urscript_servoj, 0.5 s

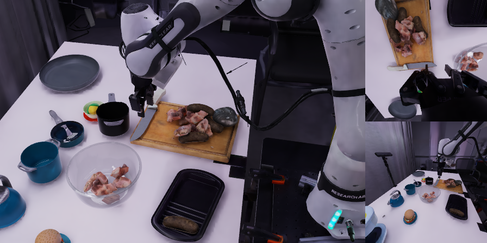R joints -16 25 -5 -114 1 140 -10, 568 -221 169, -1 -2 -100, 19 98 -3, 59. Camera 260 712 970, 15 -74 -66, -98 -20 0
servoj([-0.2805, 0.4371, -0.0864, -1.9920, 0.0255, 2.4393, -0.1800])
rq_move(86)

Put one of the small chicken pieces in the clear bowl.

servoj([-0.3622, 0.4036, -0.1069, -2.0360, 0.0790, 2.4469, -0.2441])
rq_move(87)
